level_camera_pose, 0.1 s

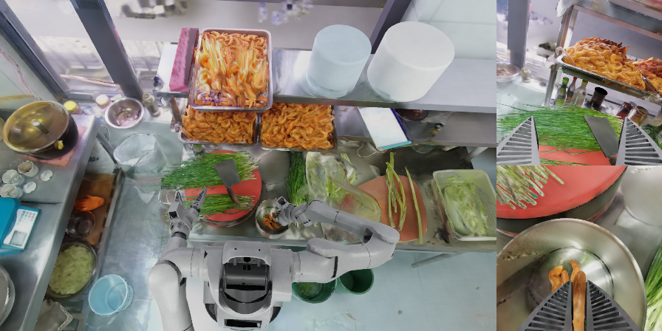R 180 1507 493, -25 93 28, 74 0 68, 18. L -227 1231 509, 6 38 92, 95 -30 6, 119. Camera 1602, 2 89 46, 100 -2 0
R545877373475593528574500568018 L443808377506538592595470506119

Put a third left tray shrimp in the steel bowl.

R545879372474593528573500568017
